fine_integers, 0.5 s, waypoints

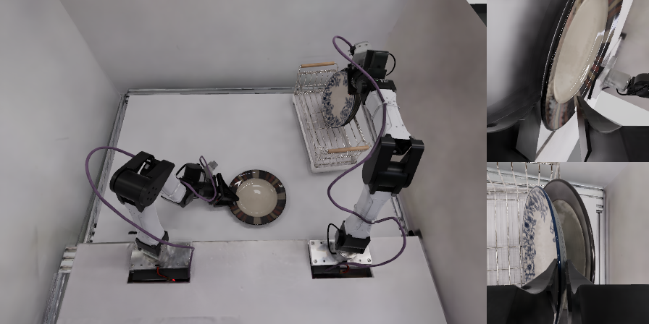R 546 -387 265, 82 -11 -56, 3 -97 23, 8. L 198 59 32, 15 -85 -50, 11 -49 87, 36. Camera -164 30 976, 48 -1 -87, -2 -100 0
54582,-38661,26516,26072,2038,13571,787,19803,5913,3203,20822,2144,929,3593

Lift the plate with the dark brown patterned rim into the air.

54673,-38645,26893,26038,2038,13621,2820,19790,5930,3172,20819,2164,917,0
